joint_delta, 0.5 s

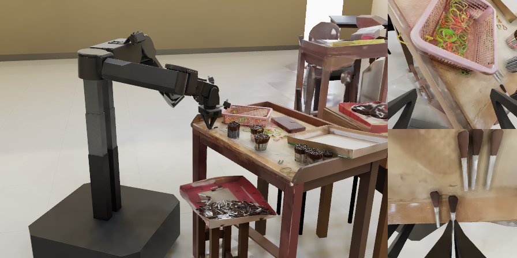R joints -85 5 107 -89 -97 -33 69, 415 56 22, 1 0 -100, 77 -64 0, 2. L joints 17 -36 -43 136 22 80 -67, 368 224 65, 78 -3 -63, 27 -89 37, 99. Camera 998 -1725 695, -33 88 -34, 94 35 0

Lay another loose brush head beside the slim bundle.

R504492506506500501499515 L500500500500500500500499
